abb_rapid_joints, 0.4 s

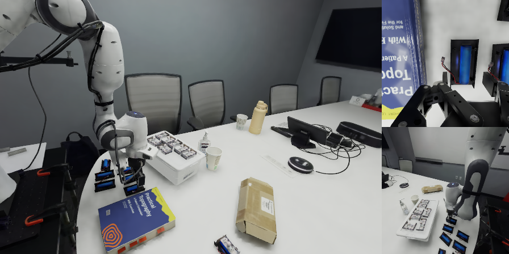R joints 7 46 -1 -134 0 179 3, 443 44 35, -3 0 -100, -2 100 0, 61. Camera 293 -611 664, 47 76 -45, 87 -49 8
MoveAbsJ [6.6,45.7,-1.5,-134.3,0.0,179.4,3.3], vmax, fine, tool0;
g_MoveTo 60.7;

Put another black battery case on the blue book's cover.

MoveAbsJ [6.0,49.9,-1.1,-131.3,-0.1,181.7,3.0], vmax, fine, tool0;
g_MoveTo 59.8;
